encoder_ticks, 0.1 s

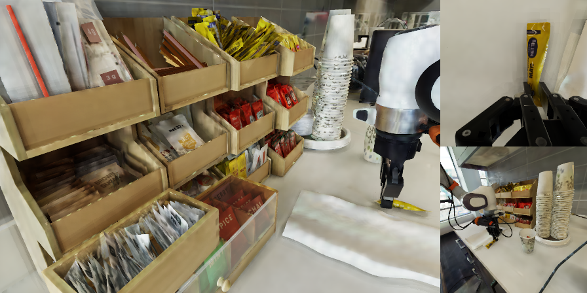R joints -29 0 16 -146 -5 142 -21, 422 -98 15, -7 -2 -100, -23 97 0, 17. Camera 410 501 375, 56 -71 -42, -79 -61 -2
1721,2043,2233,388,1995,3665,1806,17

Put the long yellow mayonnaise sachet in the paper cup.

1726,1986,2231,394,2024,3605,1783,3
